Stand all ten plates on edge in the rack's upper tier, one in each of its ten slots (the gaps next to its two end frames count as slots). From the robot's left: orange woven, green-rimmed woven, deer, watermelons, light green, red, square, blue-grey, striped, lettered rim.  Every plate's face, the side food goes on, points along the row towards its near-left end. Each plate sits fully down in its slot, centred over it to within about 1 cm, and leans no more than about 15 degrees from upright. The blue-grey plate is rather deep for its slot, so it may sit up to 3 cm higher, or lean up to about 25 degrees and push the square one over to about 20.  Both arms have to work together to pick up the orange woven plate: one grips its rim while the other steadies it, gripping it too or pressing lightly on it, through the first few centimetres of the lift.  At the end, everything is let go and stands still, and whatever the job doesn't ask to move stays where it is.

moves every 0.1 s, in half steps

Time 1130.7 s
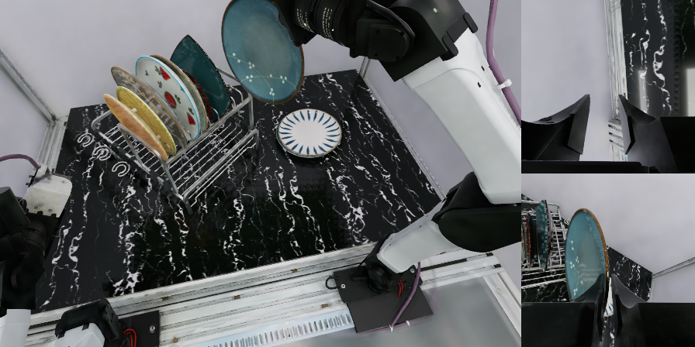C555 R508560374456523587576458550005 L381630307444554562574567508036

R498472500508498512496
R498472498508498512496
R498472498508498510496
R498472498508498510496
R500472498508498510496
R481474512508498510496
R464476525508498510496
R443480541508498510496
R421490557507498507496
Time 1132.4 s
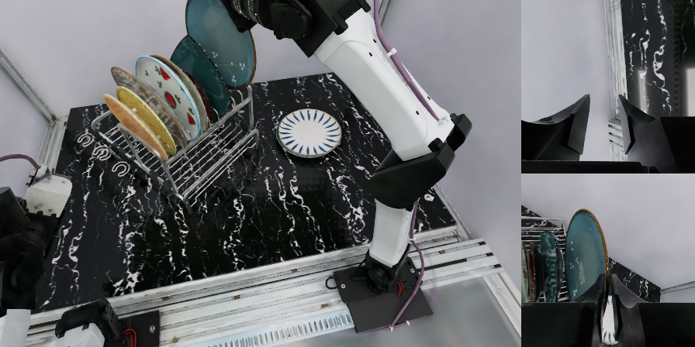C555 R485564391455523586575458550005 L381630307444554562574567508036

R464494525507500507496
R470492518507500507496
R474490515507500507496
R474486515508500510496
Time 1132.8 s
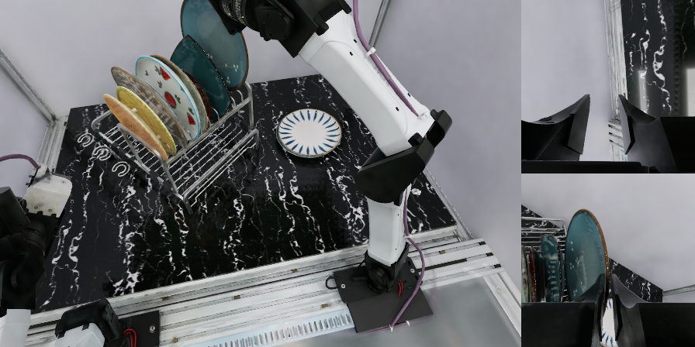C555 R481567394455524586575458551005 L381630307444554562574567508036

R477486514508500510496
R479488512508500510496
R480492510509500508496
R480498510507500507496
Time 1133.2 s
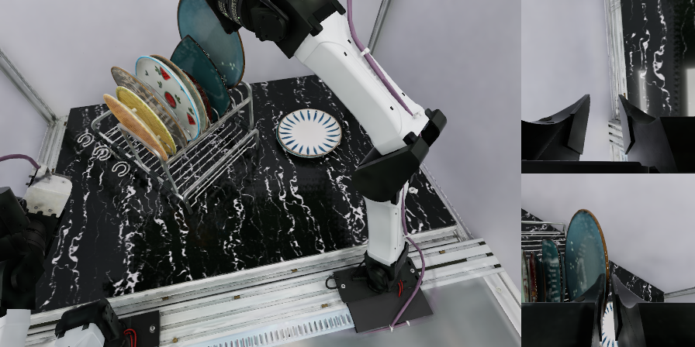C555 R480566395455522587576458550005 L381630307444554562574567508036

R480504510505500507496
R482508509
R484506507
R486504507
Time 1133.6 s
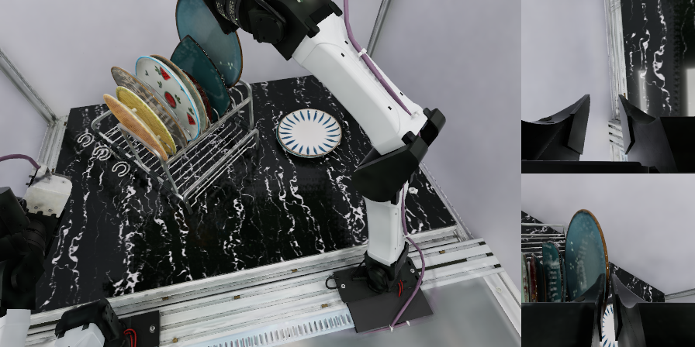C555 R479567396455521587576458549005 L381630307444554562574567508036

R487502505
R487502505
R487504505
R487504505
R487504505
R487504505
R487504505
R487504505
R487504505
R487504505
R487504505
R487504505
R489504506
R491502504
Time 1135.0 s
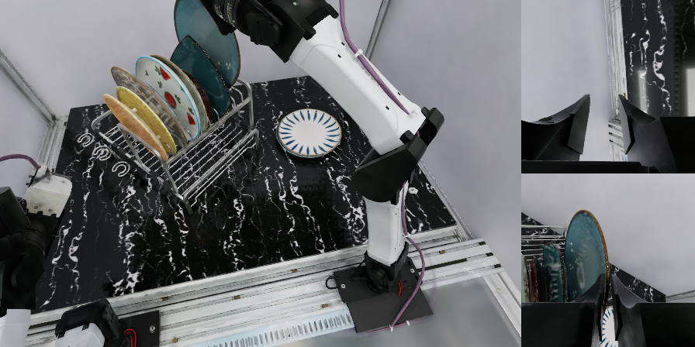C555 R478567396455520587576458549005 L381630307444554562574567508036

R495498503
hold
hold
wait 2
R496506497502500500496
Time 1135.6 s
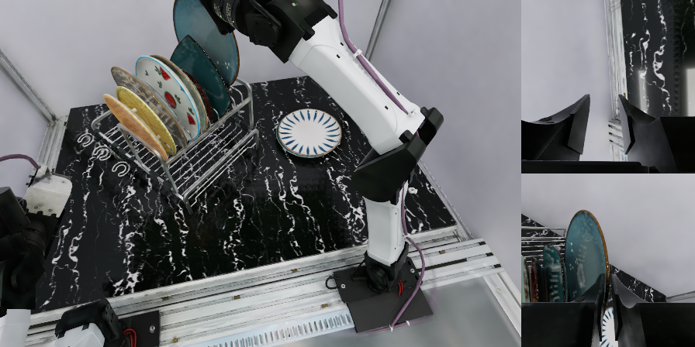C555 R478567396455519587577459549005 L381630307444554562574567508036

R497510495504500501496
R497512493506500499496
R505502485508498500496
R517474477513498505496
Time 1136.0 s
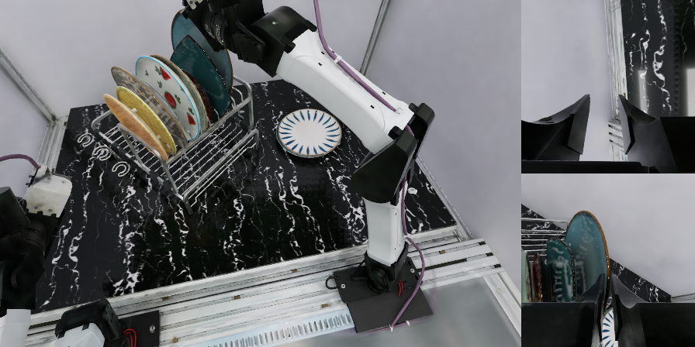C555 R473577398454523586574457551005 L381630307444554562574567508036

R530454475517500508496
R535448477517502508496
R530452475517502506496
R525456477516502503496
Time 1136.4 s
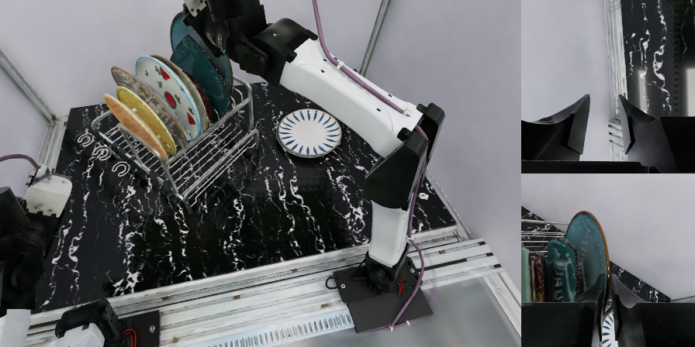C555 R473578396453519586574456550005 L381630307444554562574567508036

R524458474516502503496
R522458474516502501496
R524460474514502501496
R522462474514502501496
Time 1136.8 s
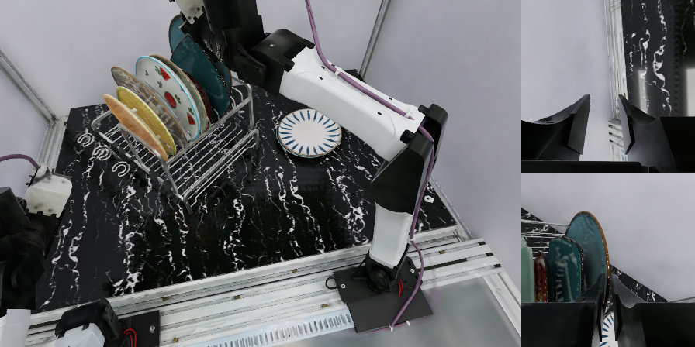C555 R472579394453516587574453548005 L381630307444554562574567508036

R520464473512502500496
R520466473512502500496
R518468473511502498496
R518470471511502498496
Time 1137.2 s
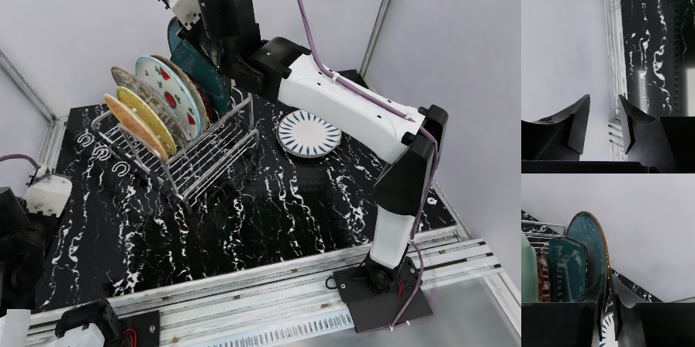C555 R471579393454513588573449546005 L381630307444554562574567508036

R518472471510500500496
R518474471510500500496
R516478471509500498496
R514478470507500497496
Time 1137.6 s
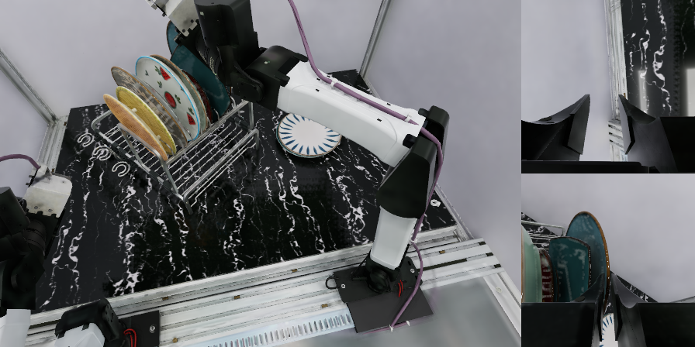C555 R470579391454511588572446544005 L381630307444554562574567508036

R514482470507500497496
R514486472505500497496
R514488472
R513494474503498496496
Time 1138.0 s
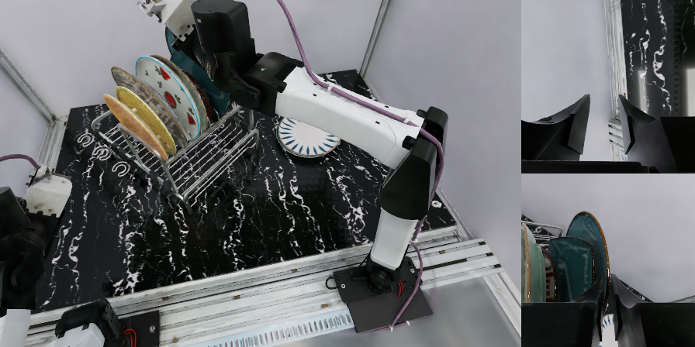C555 R470579390455508589571444542005 L381630307444554562574567508036

R513500474
R513502476501498496496
R513506478
R511512478499498494496
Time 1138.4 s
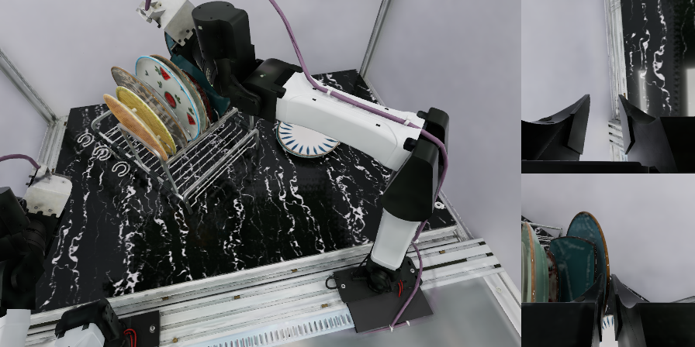C555 R470579389455506589571443540005 L381630307444554562574567508036

R512514480497498493496
R510520480496498491496
R510524482496500491496
R510526482494500491496
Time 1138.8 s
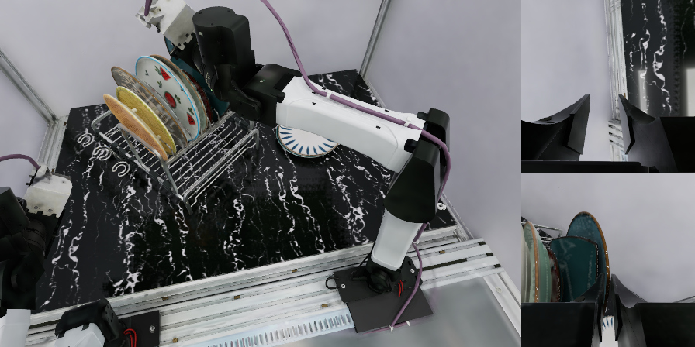C555 R469580388455505589571442539005 L381630307444554562574567508036

R509532484492500488496
R509536486490500488496
R509540487490498488496
R509546487489498485496
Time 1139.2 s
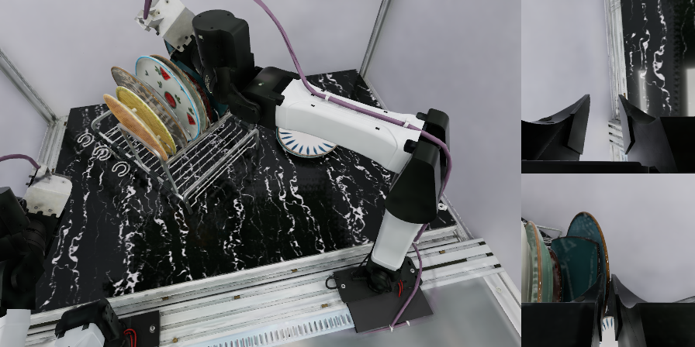C555 R469580387455504589571441539005 L381630307444554562574567508036

R508552489489498483496
R508554489487498483496
R507560493485498483496
R507564495481500482496
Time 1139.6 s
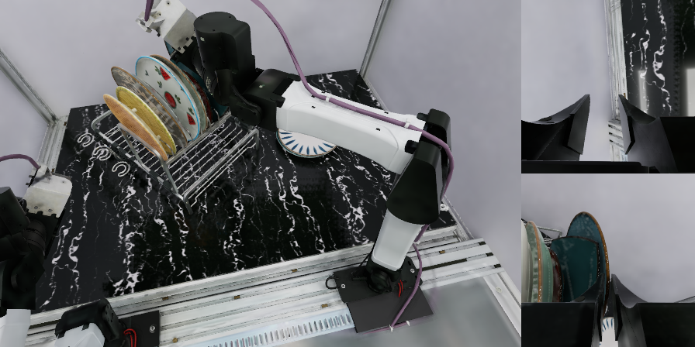C555 R469580387455503589571441538005 L381630307444554562574567508036

R507568497479500481496
R508572502477498483496
R509574506473500484496
R508576510470500486496
R505582505469498483496
R503588505469498479496
R503592505470498478496
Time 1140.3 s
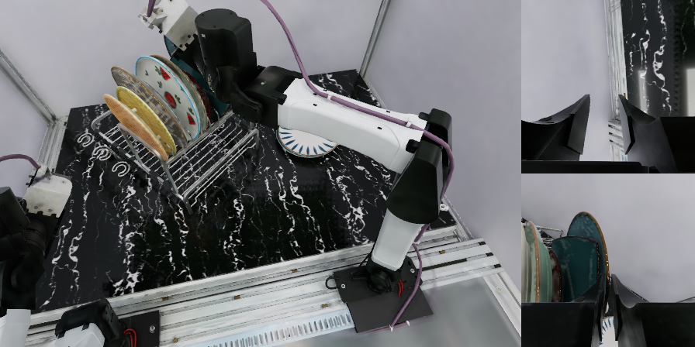C555 R470580387454504589572443540005 L381630307444554562574567508036

R502592502470498478496
R502590502472500478496
R502590502472500478496
R502590502474500476496
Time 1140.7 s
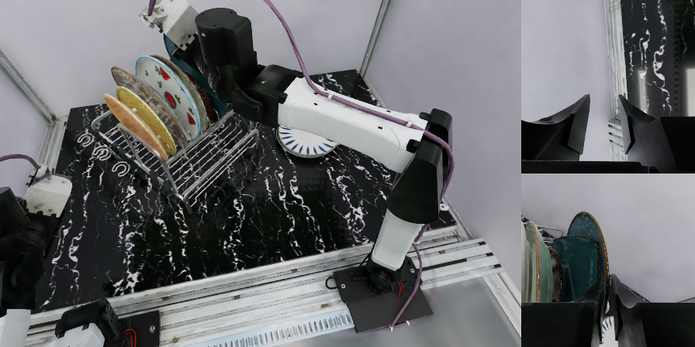C555 R470580387454505588572444541005 L381630307444554562574567508036

R504590503474500476496
R502590502474500476496
R502590502474500476496
R502590502474500476496
R504590503474500476496
R504590503474500476496
R502588502474500476496
R502588500474500476496
R502588500474500476496
R502588500474500476496
R502588500474500476496
R502588500474500476496
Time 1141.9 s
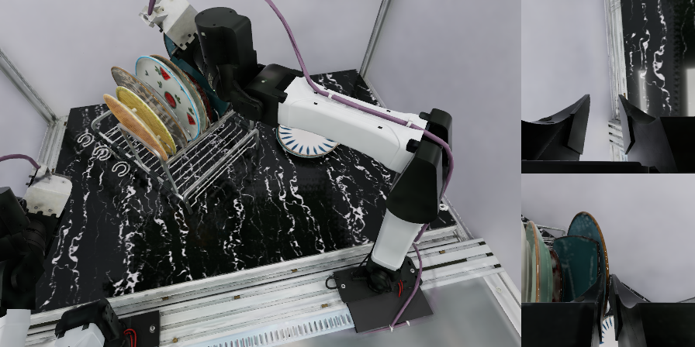C555 R469580388454506588572444541005 L381630307444554562574567508036

R502588500474500476496
R502588500474500476496
R502588500476500477496
R504588501476500477496
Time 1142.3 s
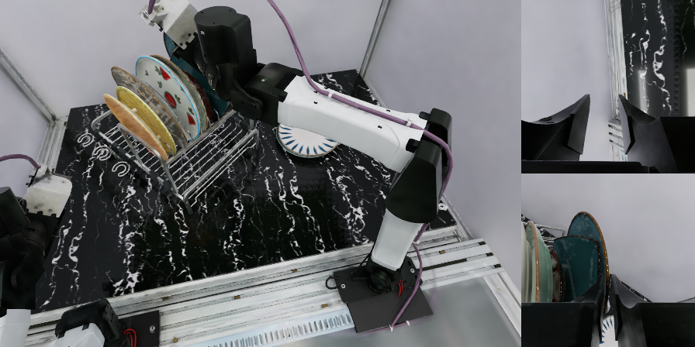C555 R469581388454506588572444542005 L381630307444554562574567508036

R504588501476500477496
R504586499476500477496
R502588498476500477496
R504586499476500477496
R502588500476500477496
R517572508480506478496
R532556515486512479496
R533554517486512479516
R535554517484512478516
R535548509486512479514
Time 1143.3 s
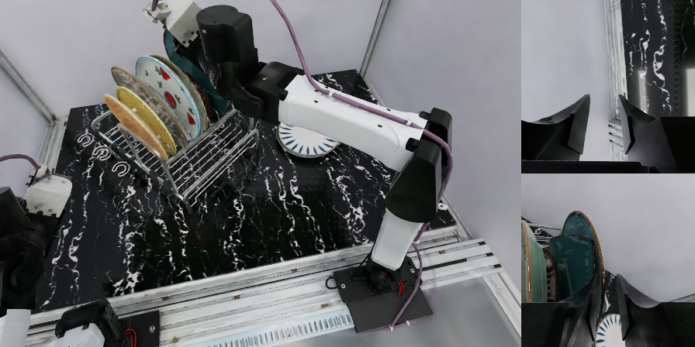C555 R471581389456506590574446540019 L381630307444554562574567508036

R527542495486506477500
R524526470487504475500
R526512450487504475500
R534490425485502474508
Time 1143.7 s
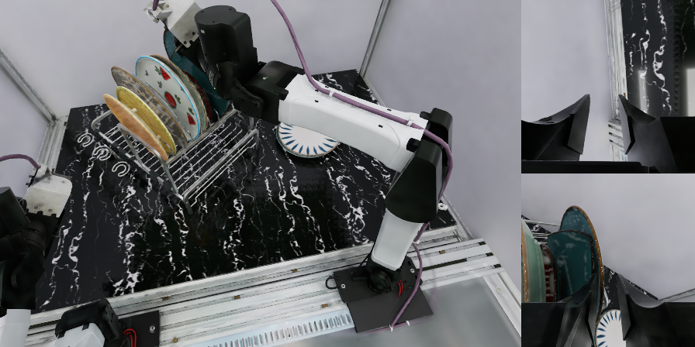C555 R472581388458509590574446540021 L381630307444554562574567508036

R537468399484494476508
R568482408480498486507
R602504429476506495500
R621538455474512499500
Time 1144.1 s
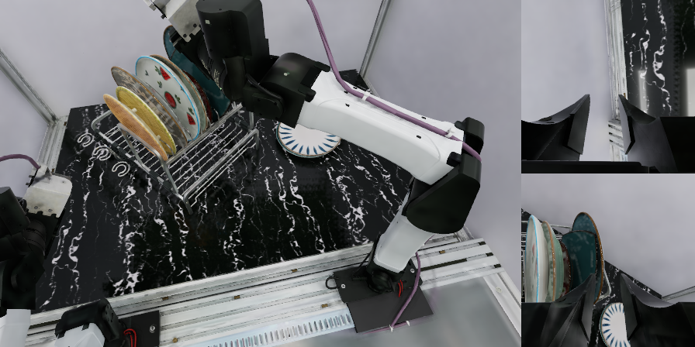C555 R476572375455509589577453544028 L381630307444554562574567508036

R620576473470516498500
R612602490466518497500
R604614499466518497500
R604612499465516499500
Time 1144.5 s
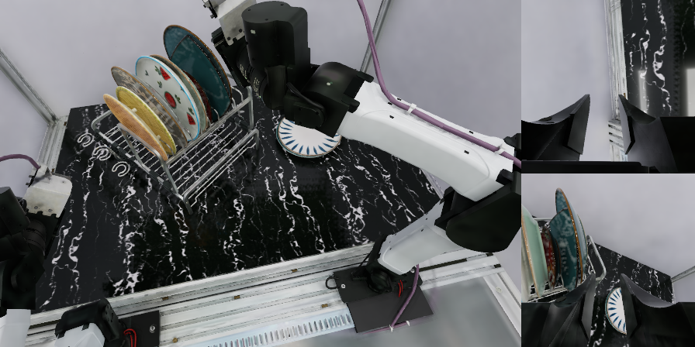C555 R491578375462513591585466540028 L381630307444554562574567508036

R603606496467514503500
R601598494468512506500
R573582490473508501500
R569584492473506501500
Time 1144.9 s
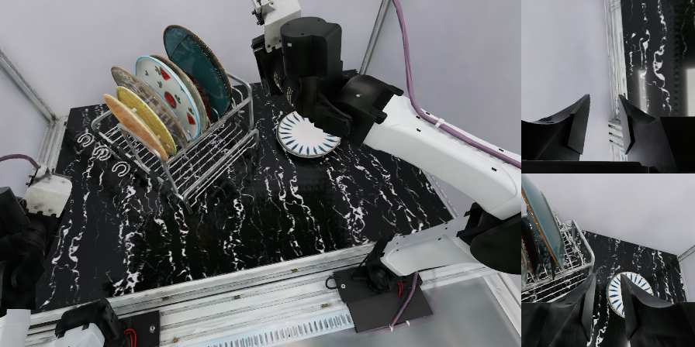C555 R504584376468516593592480535028 L381630307444554562574567508036

R569592494473506503500
R583608494469508504500
R594606499468512508500
R589596496469510512500
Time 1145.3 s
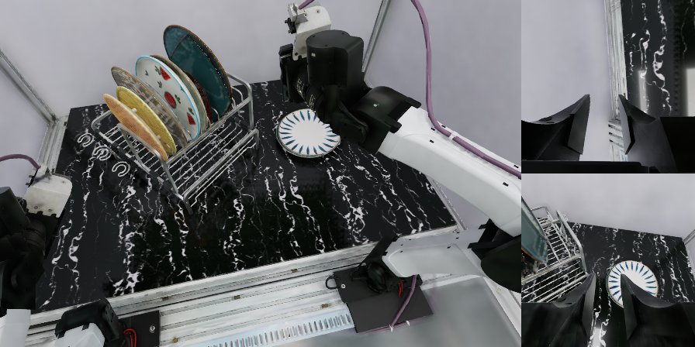C555 R516593378473520594595492529028 L381630307444554562574567508036

R581596494469510512500
R578602496467508512500
R574606497465508513500
R572606496465508513500
